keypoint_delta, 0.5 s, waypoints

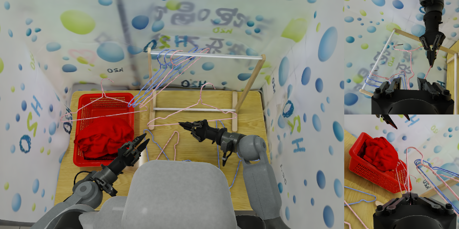R 33 1118 418, -85 31 41, 7 -72 69, 4. L -100 1037 329, 68 4 73, 25 92 -29, 37. Camera 1352, 0 93 38, 100 0 0

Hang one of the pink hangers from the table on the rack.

R481457485516521508510525499 L522518512501501496517505484
